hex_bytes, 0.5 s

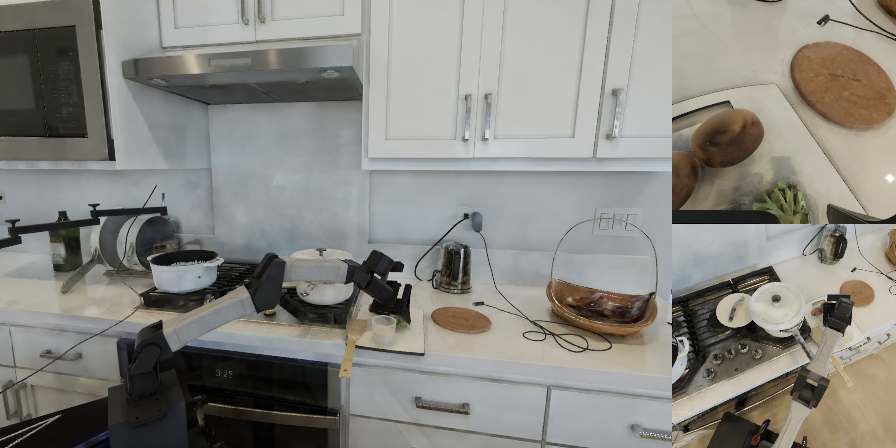R 195 473 1012, 65 60 46, 69 -20 -70, 74. Camera 497, 0 17 99, 100 -1 0

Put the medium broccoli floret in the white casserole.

7F77FC7FD800800800293
